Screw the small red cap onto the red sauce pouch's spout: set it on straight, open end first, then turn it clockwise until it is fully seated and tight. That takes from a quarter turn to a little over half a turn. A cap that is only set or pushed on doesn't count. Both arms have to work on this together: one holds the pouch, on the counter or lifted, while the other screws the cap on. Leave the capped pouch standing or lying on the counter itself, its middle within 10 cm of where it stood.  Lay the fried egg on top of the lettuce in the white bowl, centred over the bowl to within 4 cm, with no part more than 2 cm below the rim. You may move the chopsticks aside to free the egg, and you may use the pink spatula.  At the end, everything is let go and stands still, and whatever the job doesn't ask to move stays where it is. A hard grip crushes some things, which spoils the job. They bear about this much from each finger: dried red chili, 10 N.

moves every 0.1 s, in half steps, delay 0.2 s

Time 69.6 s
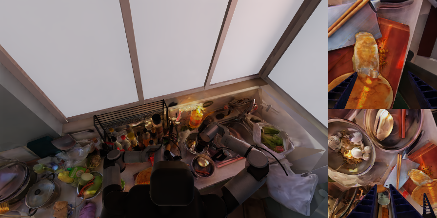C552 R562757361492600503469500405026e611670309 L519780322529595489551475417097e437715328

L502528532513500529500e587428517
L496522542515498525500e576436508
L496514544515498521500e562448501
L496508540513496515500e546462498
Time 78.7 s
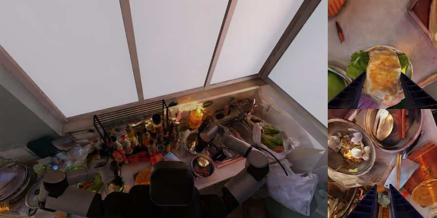C552 R562757361492600503469500405026e611670309 L420789312500600500589500455066e384674284

L498502500500498500516e496508494
L496502500500498500516
L496500500500500502511
hold
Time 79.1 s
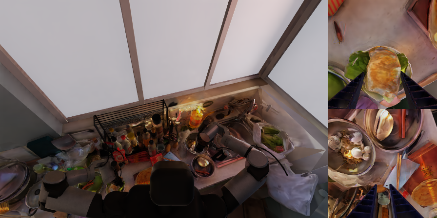C552 R562757361492600503469500405026e611670309 L420790311500600500589500455074e384675284

hold
hold
hold
hold
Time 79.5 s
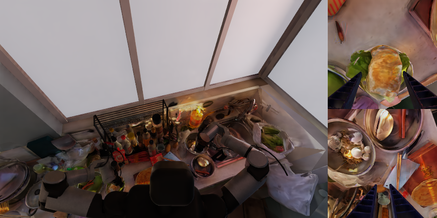C552 R562757361492600503469500405026e611670309 L420790312500600500589500455080e384675284

hold
L500498500
L500496500
L500484500
L500474500
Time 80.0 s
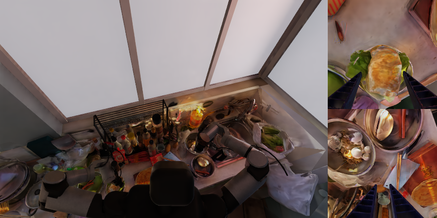C552 R562757361492600503469500405026e611670309 L420790311500600500589500455080e384675284

L500460504
L498452504
L498444506
L500440504
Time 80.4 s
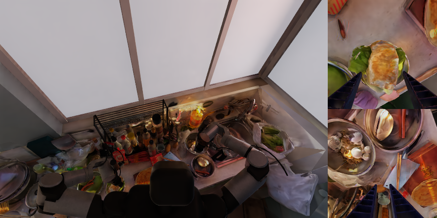C552 R562757361492600503469500405026e611670309 L420784311500600499589500455080e384672281

L502452506
L500468504
L500484502
L500494502
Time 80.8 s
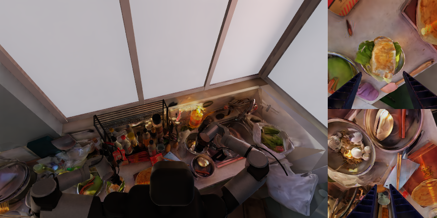C552 R562757361492600503469500405026e611670309 L420774311500600499589500455080e384667275

hold
hold
hold
hold
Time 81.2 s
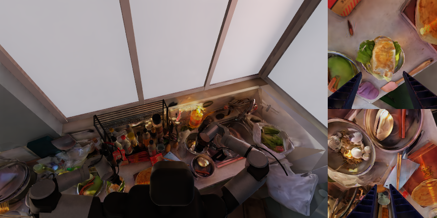C552 R562757361492600503469500405026e611670309 L420773311499600500589500455080e384667274

hold
hold
hold
hold
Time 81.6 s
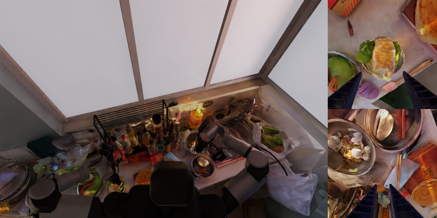C552 R562757361492600503469500405026e611670309 L420772311500600500589500455080e384667274

hold
hold
hold
hold
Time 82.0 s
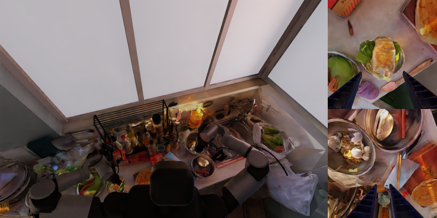C552 R562757361492600503469500405026e611670309 L420772311500600500589500455080e384667274

done
